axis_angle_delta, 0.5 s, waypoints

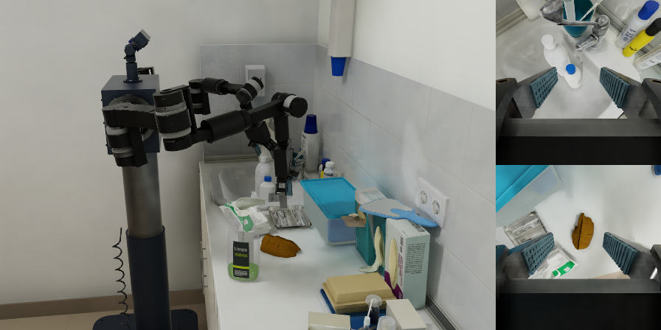R 503 -341 197, 10 8 -99, -40 -91 -12, 74. L 527 170 187, 36 43 -83, 76 -65 -1, 65. Camera 172 -1770 857, 13 93 -34, 99 -14 0

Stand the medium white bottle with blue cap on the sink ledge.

right position: 0.0 0.0 0.0; gripper: 7.5
left position: 0.8 4.5 -10.7; rotation: 0.09 -0.20 0.97 12.8; gripper: 6.6
